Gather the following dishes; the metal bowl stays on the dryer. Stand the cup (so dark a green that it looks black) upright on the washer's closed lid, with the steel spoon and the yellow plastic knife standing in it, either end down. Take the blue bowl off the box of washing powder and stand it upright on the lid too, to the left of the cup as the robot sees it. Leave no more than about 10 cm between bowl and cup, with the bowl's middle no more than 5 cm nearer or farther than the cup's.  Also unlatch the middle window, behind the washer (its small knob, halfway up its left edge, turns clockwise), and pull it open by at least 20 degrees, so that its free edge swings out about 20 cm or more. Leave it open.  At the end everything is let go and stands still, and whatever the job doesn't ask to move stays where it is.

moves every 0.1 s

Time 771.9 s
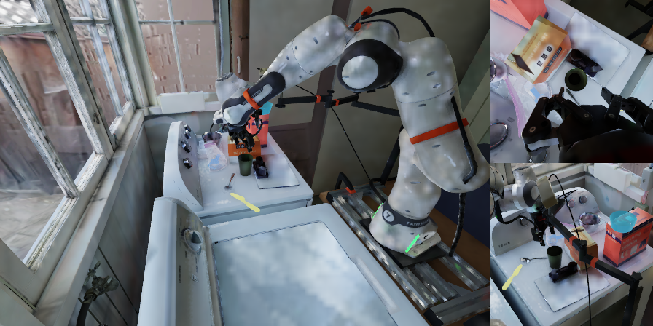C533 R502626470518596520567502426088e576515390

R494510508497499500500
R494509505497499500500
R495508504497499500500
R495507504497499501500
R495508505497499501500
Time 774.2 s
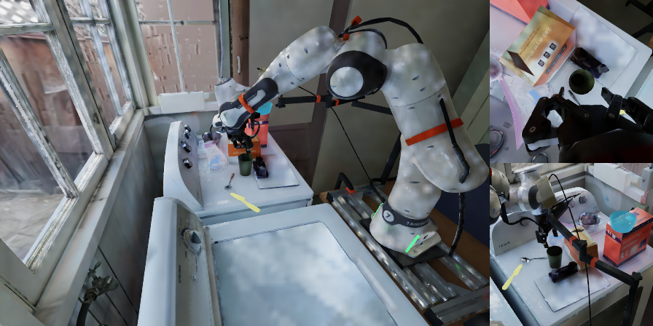C533 R500632474519597517568499427088e572521394

R496511498
R494515498
R493519500
R492522502
R495525505
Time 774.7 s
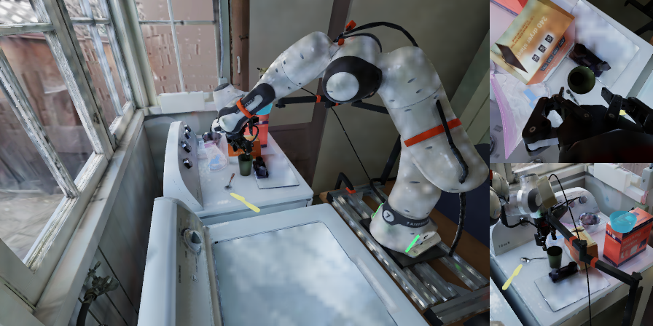C533 R499638472520597516568497427088e570523394

R497527507
R499526508
R500525508
R500519507
R499515506
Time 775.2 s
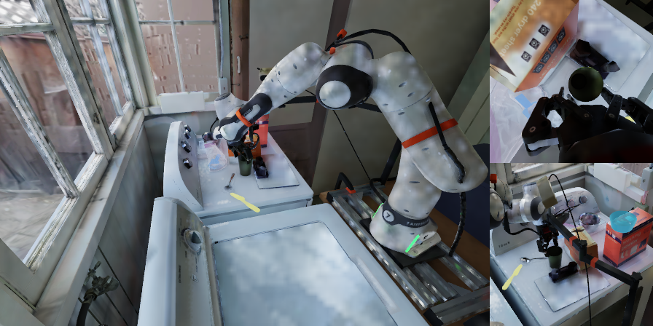C533 R500647474521596516568497427088e568527396

R498510504
R497506503
R497504503502499502460
R496502502502499502460
R497502502502499502460
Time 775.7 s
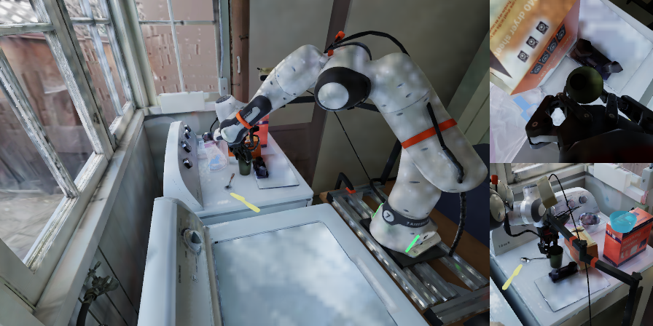C533 R500648474521596516568498427074e567528396

R497502502502500502460
R497502502502500502460
R499502501501500501460
hold
R501502500
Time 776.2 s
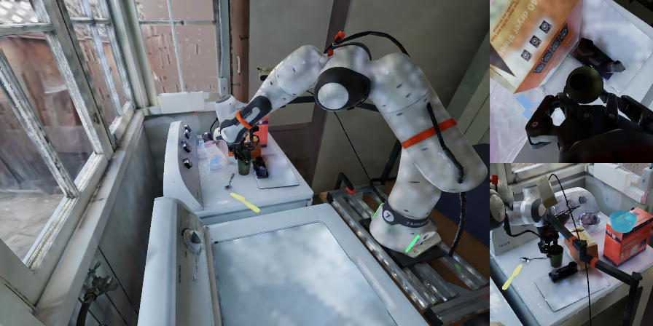C533 R499648475519597517568499427074e567528396

R501502500
R502502500
R503495499
R504487498
R505476497
R506466497
R506456497
R509449496
R511457495
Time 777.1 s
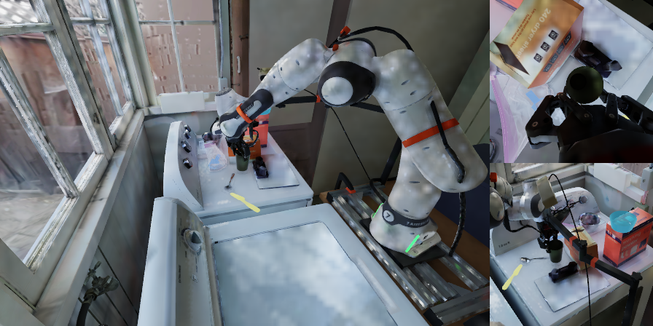C533 R497641475516597517568502426074e569526396

R513468495500500497490
R513480495500499496490
R514487496501499496490
R513488496501499496490
R512487496501499496490
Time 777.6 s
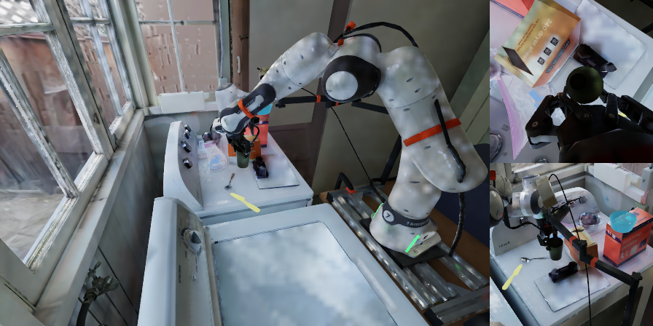C533 R499637475517597517568501427074e571523395

R510487496500500497490
R507489496
R504493497
R502498499
hold
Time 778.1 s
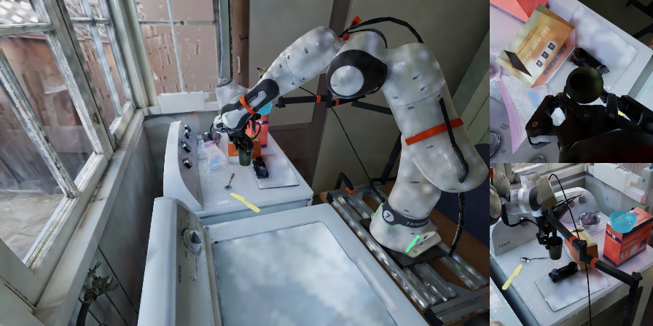C533 R501634474519597517568499427074e573520394

R499503501
R498502502
R498502502
R497502502
R497502502
R497502502
R497502502
R497502502
R497502502
R497502502
R497501502
R497501502
R497501502
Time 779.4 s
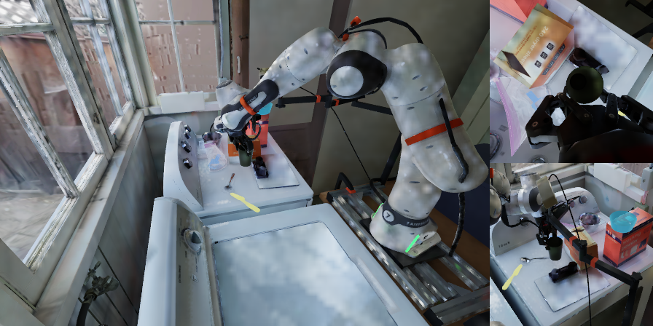C533 R501634474519597517568499427074e573521394

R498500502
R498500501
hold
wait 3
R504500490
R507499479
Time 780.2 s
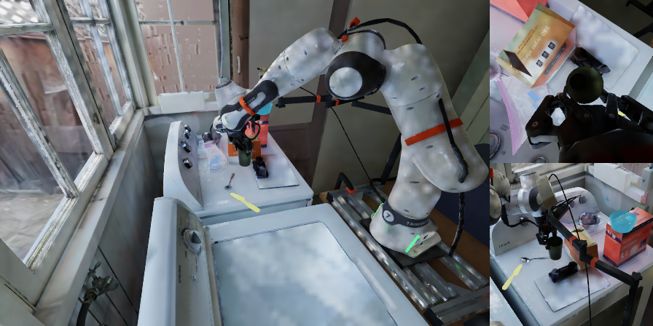C533 R500634474519597517568500427074e572521394

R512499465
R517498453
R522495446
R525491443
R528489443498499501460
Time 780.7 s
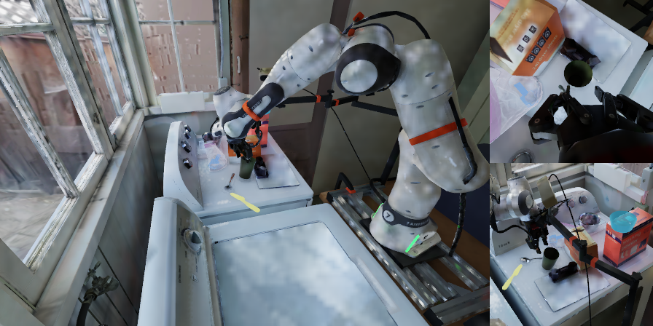C533 R501636462520596519568500427062e574517389

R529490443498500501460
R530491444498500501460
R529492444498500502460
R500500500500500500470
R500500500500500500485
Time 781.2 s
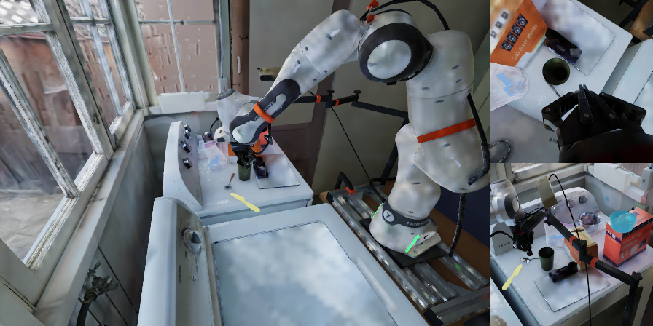C533 R506634446521596519568500427006e581510383

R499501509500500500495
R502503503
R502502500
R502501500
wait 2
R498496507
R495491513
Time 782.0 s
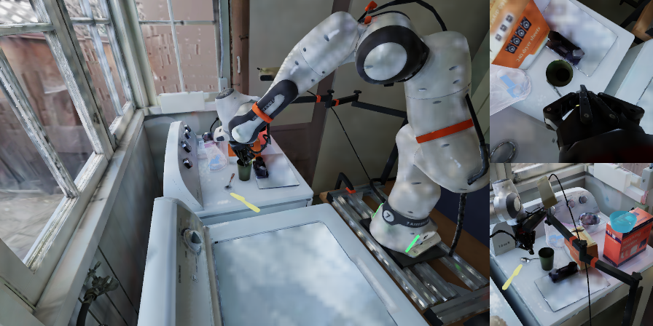C533 R505634448520596520567501426000e580511384

R490486522498499500533
R488483526497499499533
R490487520497499499532
R489492518496499499540
R490497514496499500540
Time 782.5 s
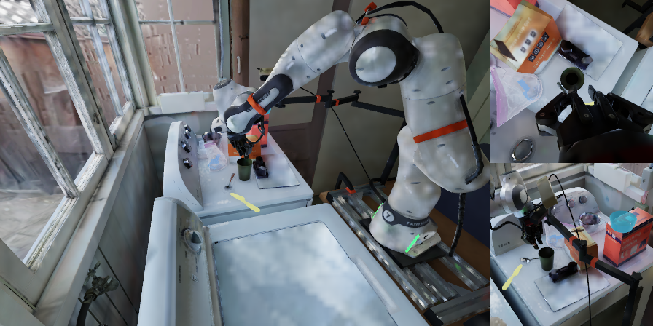C533 R502628458520596521567502426038e579512387

R490499511495499500537
R491500508495499500527
R493504504495499500533
R495507501495499500521
R496510499495500500518
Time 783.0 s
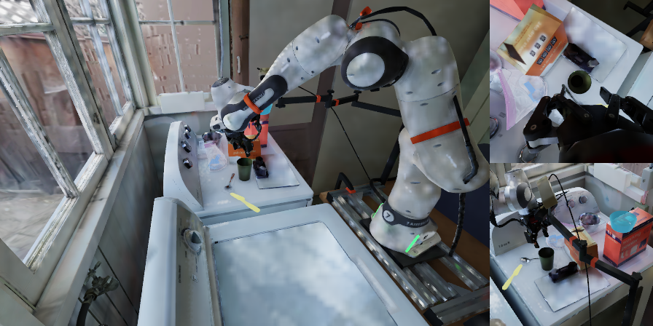C533 R500628463520596521568502427083e577515389

R497511498494500501505
R497511498494500501500
R497510498495499501500
R496507497495499501500
R495504496495499502500
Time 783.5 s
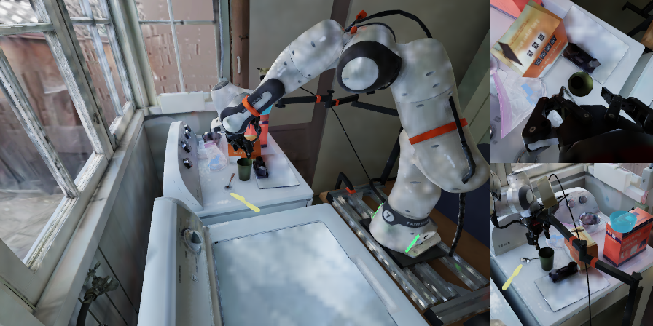C533 R501631464521596520568500427088e575517390

R495503495496499502500
R495502495496500502500
R496502495496500502500
R496502495496500502500
R497502496496499502500
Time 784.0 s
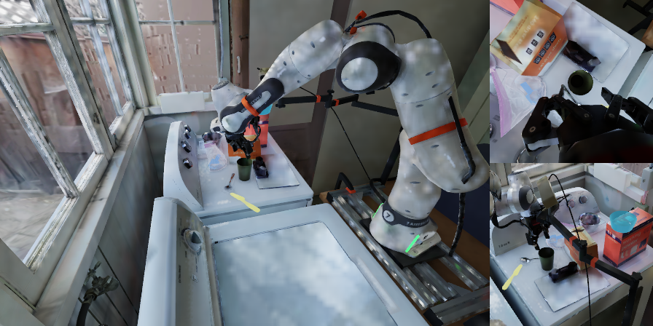C533 R500632463520596518568500427088e575517390

R498501498
hold
hold
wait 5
R501510501
R503521501501501500500
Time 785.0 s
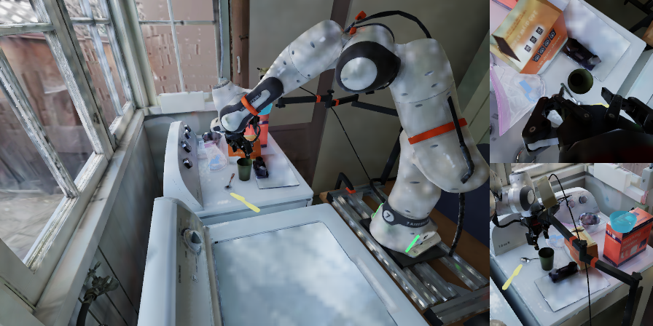C533 R499633463519597516569499427088e575517391

R504531503
R506538504
R508537504
R509533504
R508523502
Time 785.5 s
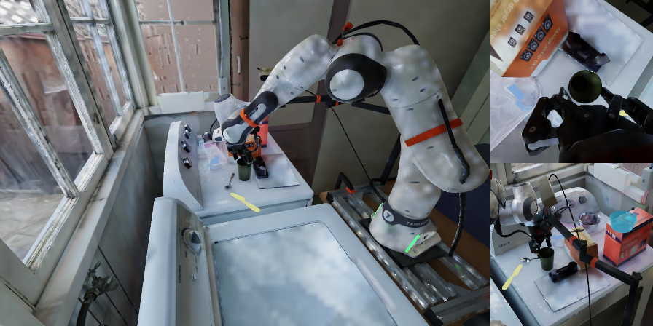C533 R500644465520596517568499427088e571522392

R507516501
R505509499
R505505498
R504502497500500501460
R504501497500500501460
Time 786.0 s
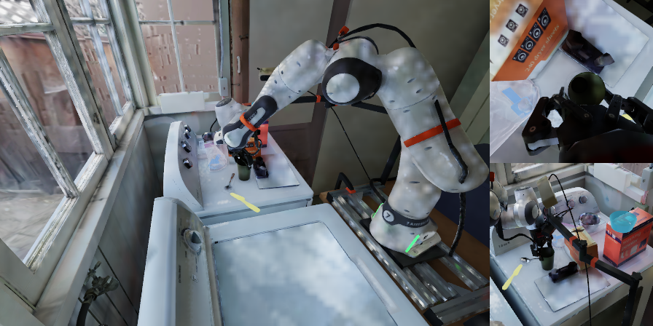C533 R501649466520596517568499427088e569524393

R504501497500500501460
R504501497500500501460
R504501497500500501460
R504501497500500501460
R504501497
R504501497
R504501497
R504501497
R506494496
R507487495
R508476494
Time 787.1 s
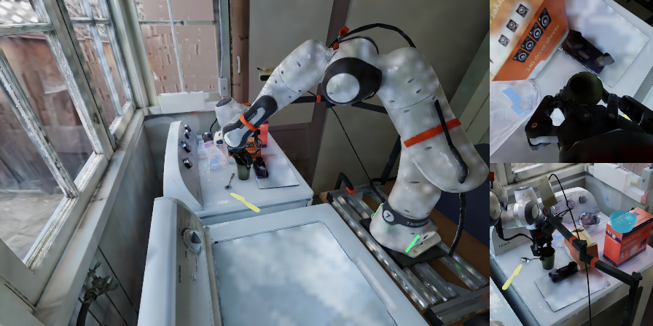C533 R501648466520596517568499427077e570524393

R509465494
R510456493
R512452493
R514462493
R515475494
